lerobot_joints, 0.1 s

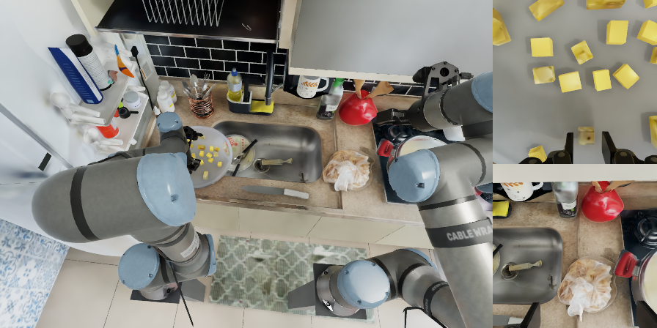R joints -72 -53 -112 -76 81 17, 377 -363 431, 50 1 -87, -1 -100 -2, 88. L joints -74 -92 -136 -42 90 24, 402 283 37, 0 0 -100, -14 -99 0, 30. Camera -99 10 970, 51 3 -86, 7 -100 1
{"right_j1.pos": -71.7, "right_j2.pos": -53.3, "right_j3.pos": -111.6, "right_j4.pos": -76.4, "right_j5.pos": 81.4, "right_j6.pos": 16.7, "right_grip.pos": 100, "left_j1.pos": -74.1, "left_j2.pos": -92.4, "left_j3.pos": -135.8, "left_j4.pos": -41.7, "left_j5.pos": 90.2, "left_j6.pos": 23.9, "left_grip.pos": 34}

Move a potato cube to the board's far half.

{"right_j1.pos": -71.7, "right_j2.pos": -53.3, "right_j3.pos": -111.6, "right_j4.pos": -76.4, "right_j5.pos": 81.4, "right_j6.pos": 16.7, "right_grip.pos": 100, "left_j1.pos": -74.1, "left_j2.pos": -94.3, "left_j3.pos": -136.6, "left_j4.pos": -39.2, "left_j5.pos": 90.2, "left_j6.pos": 23.9, "left_grip.pos": 34}
